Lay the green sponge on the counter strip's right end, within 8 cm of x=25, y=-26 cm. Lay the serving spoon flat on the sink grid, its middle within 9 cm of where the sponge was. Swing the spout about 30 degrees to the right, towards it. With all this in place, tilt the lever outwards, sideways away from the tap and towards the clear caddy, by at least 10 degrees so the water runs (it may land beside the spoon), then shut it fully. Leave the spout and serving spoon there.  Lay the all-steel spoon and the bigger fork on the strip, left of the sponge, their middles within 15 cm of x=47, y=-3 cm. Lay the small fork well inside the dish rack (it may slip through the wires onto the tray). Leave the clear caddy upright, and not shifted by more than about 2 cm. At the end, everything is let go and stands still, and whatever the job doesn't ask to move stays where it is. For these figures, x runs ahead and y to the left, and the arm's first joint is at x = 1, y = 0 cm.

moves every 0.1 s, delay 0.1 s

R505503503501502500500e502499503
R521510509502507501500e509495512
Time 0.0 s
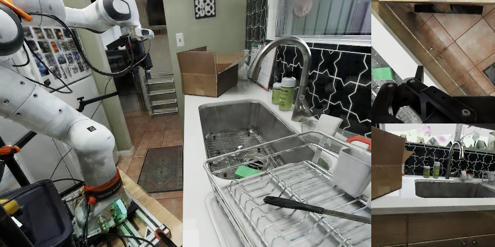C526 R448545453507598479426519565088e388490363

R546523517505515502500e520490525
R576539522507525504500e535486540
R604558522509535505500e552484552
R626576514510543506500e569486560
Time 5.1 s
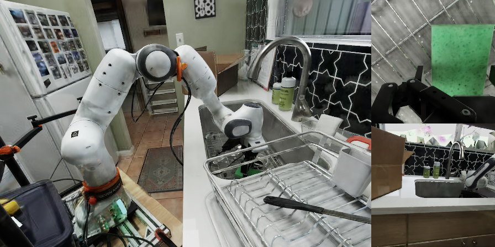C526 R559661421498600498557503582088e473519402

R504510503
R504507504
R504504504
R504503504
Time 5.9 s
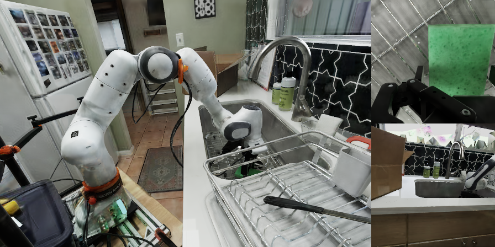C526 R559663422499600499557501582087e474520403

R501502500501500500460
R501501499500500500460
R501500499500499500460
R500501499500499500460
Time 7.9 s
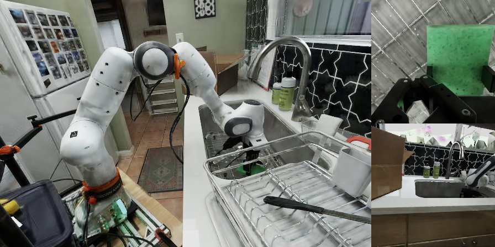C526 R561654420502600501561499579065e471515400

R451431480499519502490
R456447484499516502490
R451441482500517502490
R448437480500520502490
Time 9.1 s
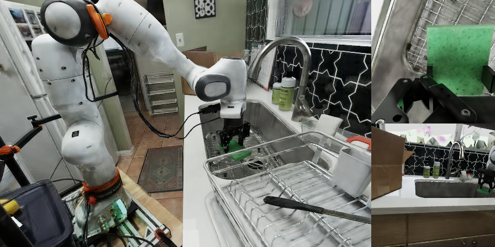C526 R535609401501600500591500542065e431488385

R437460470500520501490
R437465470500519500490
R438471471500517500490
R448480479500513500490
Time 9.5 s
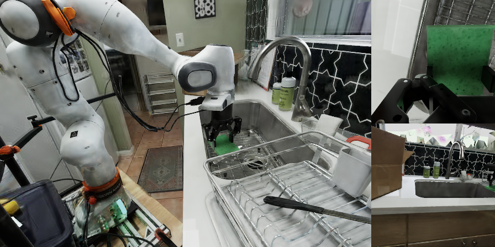C526 R523599393500600499597500526065e415485378

R449490480501513500490
R449499479500514501490
R446505476500515501490
R453505480500512501490
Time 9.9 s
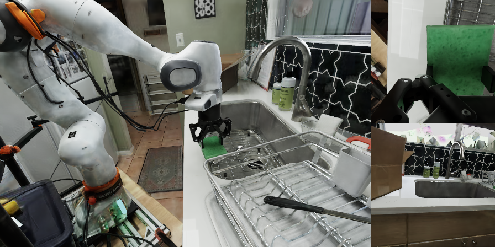C526 R514596387500600500599500516065e403485375

R460511485500510500490
R467515490500508500490
R472518493500507499490
R478519494501506499490
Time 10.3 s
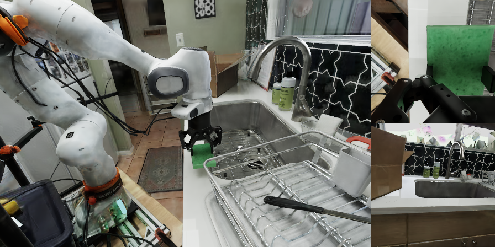C526 R504600381499600499600501506065e395486373

R482515496501505499490
R486512497501504499490
R489510499500503498490
R491510500500503498490
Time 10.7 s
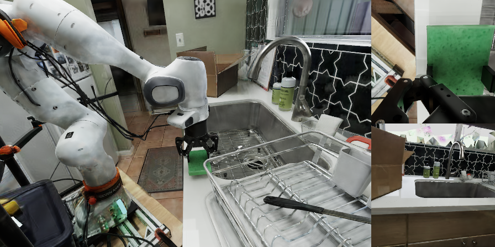C526 R501605379499600500600501504065e394487373

R491510500
R492511500
R492511500
R493509500
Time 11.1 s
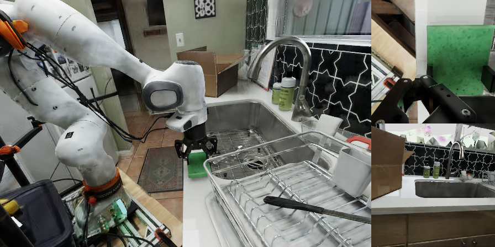C526 R500607380500600500600500503065e394487373

R493507499
R494504499
R494503499
R494502499
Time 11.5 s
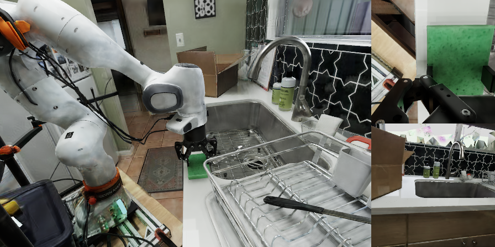C526 R500609380500600500600500503065e395486374

R494502499
R494501500
R495500502
R496499503
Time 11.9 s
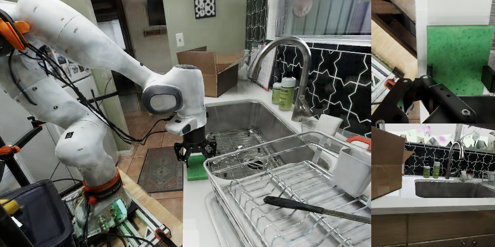C526 R500610379500600499600500501065e395486373

R497499503
R497499503
R499499503
R500499502
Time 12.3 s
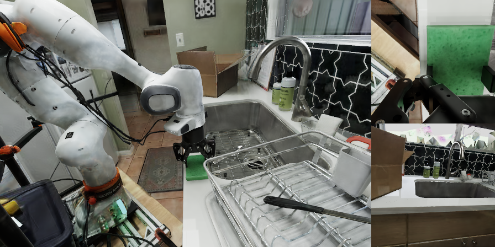C526 R499609379500600500600500501065e394487373

hold
hold
hold
hold
R501498499500500501523
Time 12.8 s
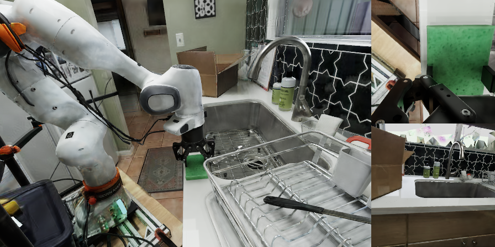C526 R498609380500600500600500501065e393487372

R501497500500500501523
R501480499500498500523
R501464499499497500518
R506444491497491498509
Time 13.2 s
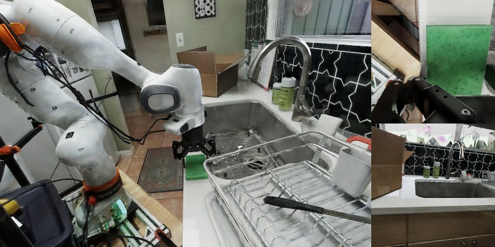C526 R499608379501600500600499501083e392487372

R511432484494486497500
R518430473492482496500
R523433465491480496500
R531442456491479497495
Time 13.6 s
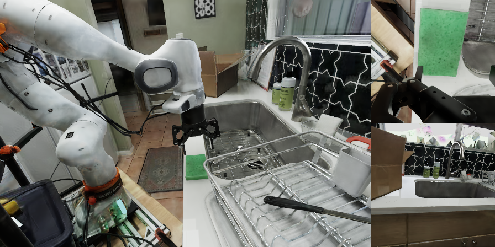C526 R502592376505600496599496510088e385489370

R536450449490479498495
R537463450491481500487
R537475454491483501491
R537483459491484502493
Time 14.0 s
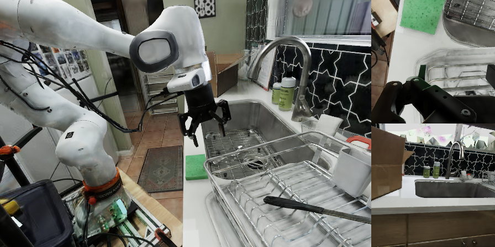C526 R512574362515598489594490532077e384490369

R530491470493488503500
R533494470493489502491
R537496468492488501491
R541496464491486501493
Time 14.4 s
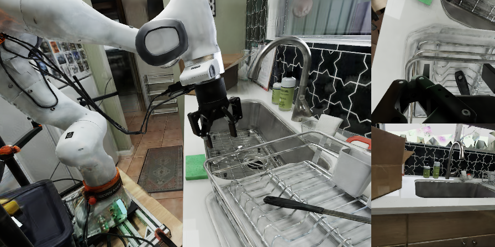C526 R520570353516598485590492542068e390488370

R534498471493489501500
R536502470493489501491
R539504469492488501490
R543506465491486501490
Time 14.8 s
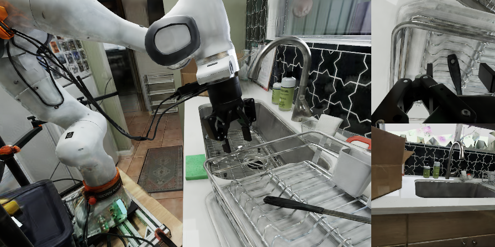C526 R527568346519596481586493550065e397486370

R537506472492489502500
R536510473493489502495
R535512475493490502495
R533512476494490501500
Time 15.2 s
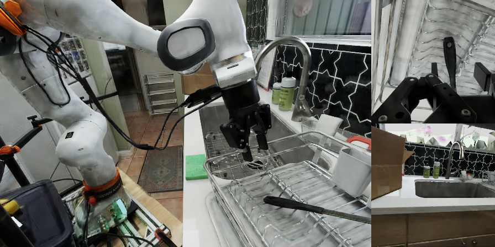C526 R537570337522595477580496559052e406485371

R530512478494491501500
R525510483495493502500
R522509487497495502500
R520508489498496502500
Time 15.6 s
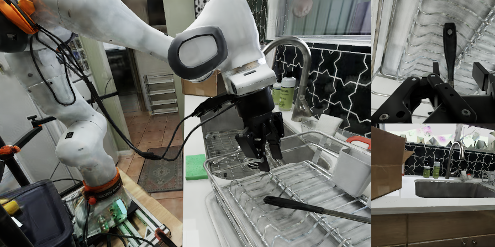C526 R542572332523594475577498564050e412485372

R518508490498497501500
R517508491499497501500
R516508493500497501500
R516508493500497501500
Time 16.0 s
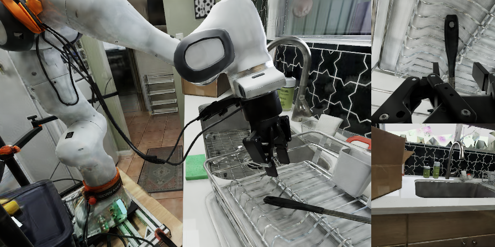C526 R545573329523593473577500564050e416485372

R516508493500497501500
R515507495500497501500
R513507497500497501500
R511506499500497501500
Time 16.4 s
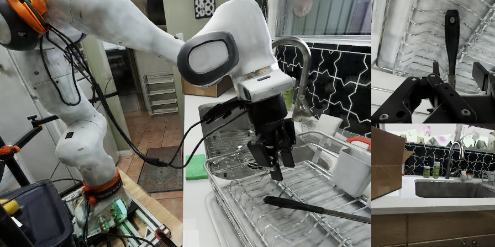C526 R547575326523593473576500565050e419485373

R510505500
R509504500
R509504500
R508504499
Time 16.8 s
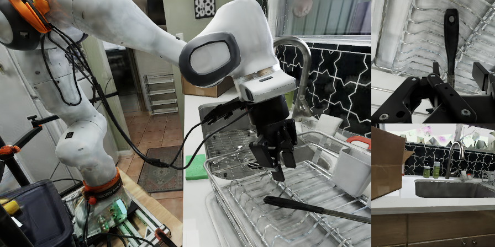C526 R548575327524593473576500565050e420486373

R506504499
R503502499
hold
hold
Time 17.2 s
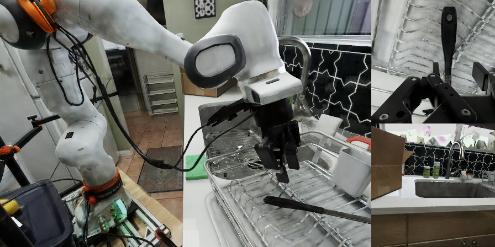C526 R550576326523594473575500567050e423486373

R498499500
R498499501
R498499502
R499499502
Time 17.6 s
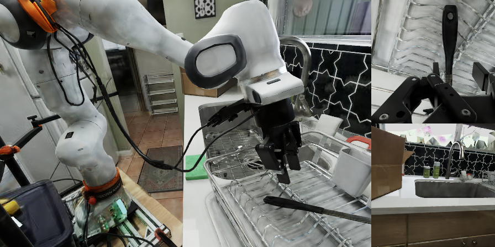C526 R550576326523593473575501566050e423486373

R499499502
R498499501
R498499501
R498499501
R498499501
R498500501
R498500501
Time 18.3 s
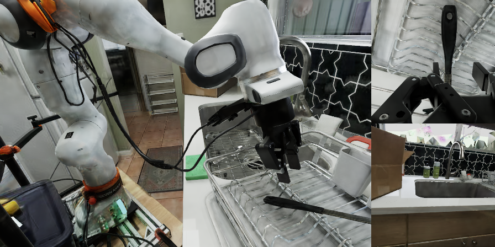C526 R550576326523593473575500567050e423486373

R498501501
R498501501
R498502501
R498502501
R505509494
R513516486501499501500
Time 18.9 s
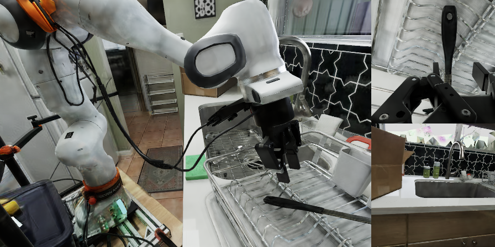C526 R550576326523594473575500567050e423486373

R522523478501498501500
R528528471
R529525471498498501500
R528523474497498501500
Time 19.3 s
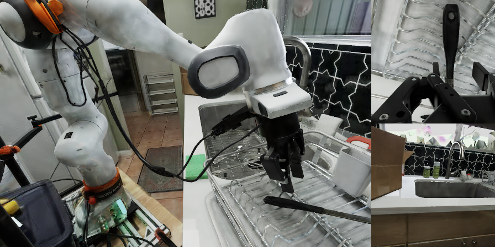C526 R552581323523594477574498568050e428487374

R525520479497498501500
R522518482
R519515483
R516510485
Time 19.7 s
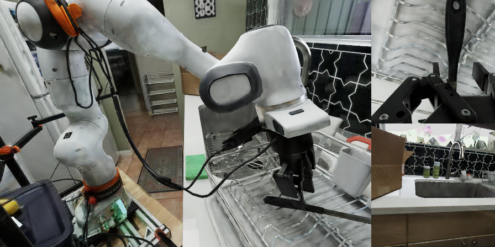C526 R556588319523595477573499569050e436489375

R515508487
R514508489
R513508489
R513510489
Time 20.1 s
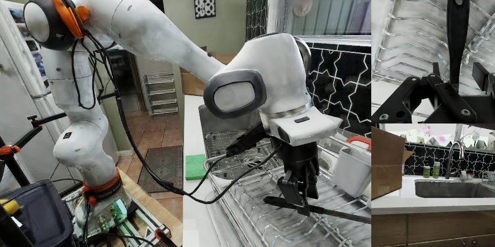C526 R557590318523595477572499569050e439490375

R513510489
R512508490
R512505491
R511503491
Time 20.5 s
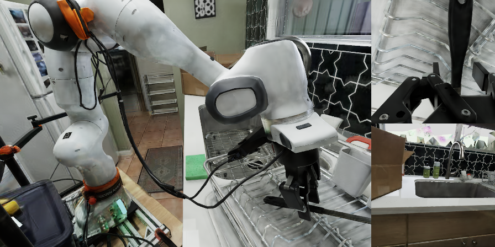C526 R558593317523595477572499569050e441490375

R511501492
R510501492
R510501492
R509501493
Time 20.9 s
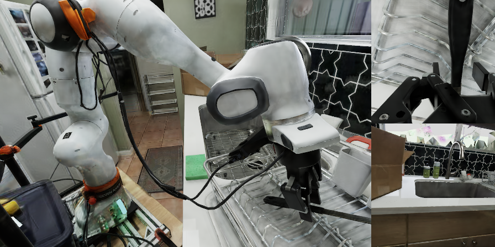C526 R559593316523594476572500569050e442491375

R507502495499500500460
R504501497499500500460
R501500498500500500460
R499499500500500500462
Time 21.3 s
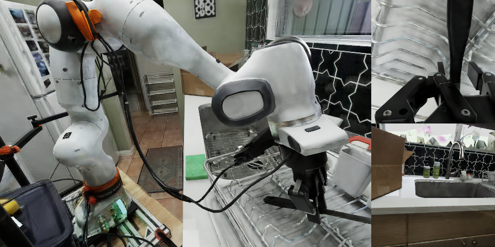C526 R561594315523594475572501569033e444492375

R498498501500500500471
R498499502500500500481
R498499502500500500483
R498499502500500500483
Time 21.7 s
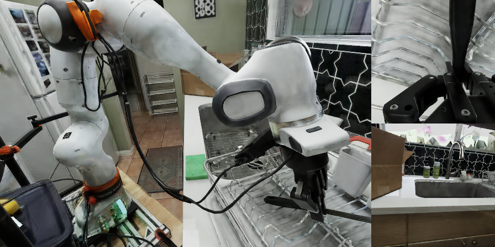C526 R561594314523594475572501569017e444492375

R498499502500500500483
R498499502
R498499502
R498499502
R498499501
R498499501
R498499501
R498499501
R498499501
R498499501
R498499501
hold
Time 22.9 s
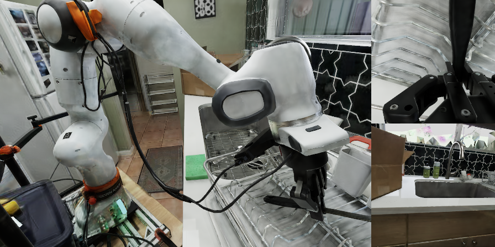C526 R561593315523594475572501569017e444492375

hold
hold
R500484503
R501468506
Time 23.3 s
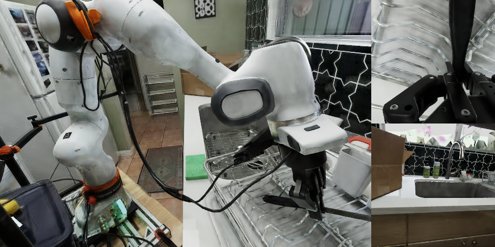C526 R560593315523594475572501569017e443491375

R502452520
R504440533
R505437545502499501490
R505439553502498503490
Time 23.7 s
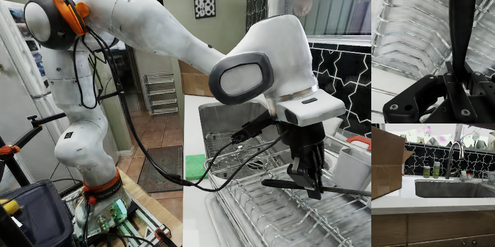C526 R561581321523594475572501569017e437489376

R506444558503497505490
R507448560503497506490
R508458555502497505490
R509467549501498505490
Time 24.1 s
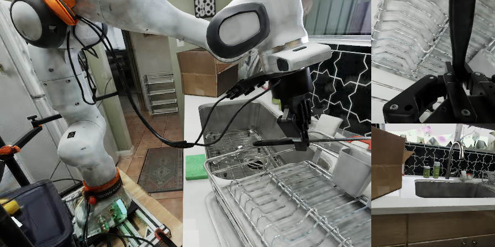C526 R561564339521596479570500572017e430487377

R508473544501498504490
R508482531501498504490
R508484533501498503490
R507486537502498504490
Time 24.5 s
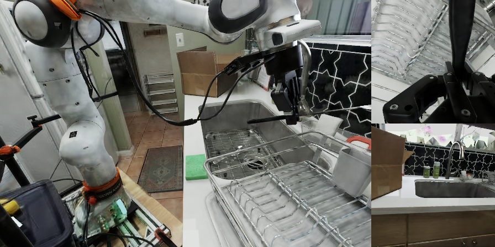C526 R561557351518596481568502574017e429487378

R508485545502498504490
R508488539502498503490
R509491541503498503490
R509495544503498504490
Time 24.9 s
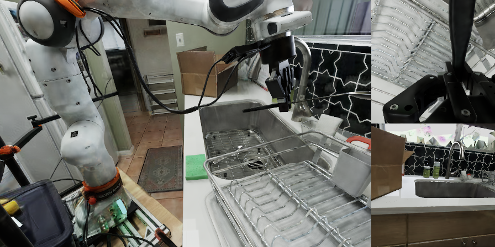C526 R561553361516597482566503575017e430487379

R509498550504498504490
R510499542504498503490
R510505543504498504490
R510510544504498504490
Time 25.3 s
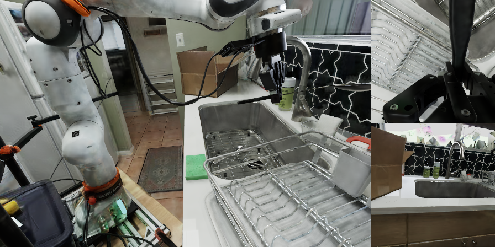C526 R560551373514598484564503577017e430487381

R509514550504498505490
R510512542503499504490
R509517542503499504490
R508522542504498504490
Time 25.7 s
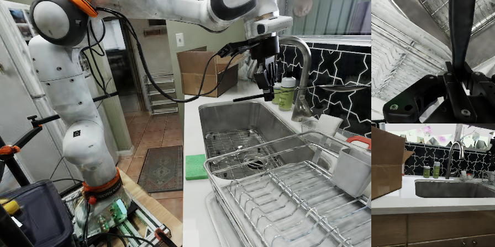C526 R560553384512598486562504578017e432487383

R507527545504498504490
R507524537504498504490
R506529536504498504490
R505534535505498503490
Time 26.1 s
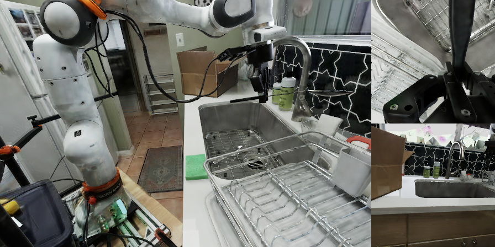C526 R559558393510599487560505580017e434488385

R504539538505498503490
R505534532505498502490
R505537531505498502490
R505540530505498502490
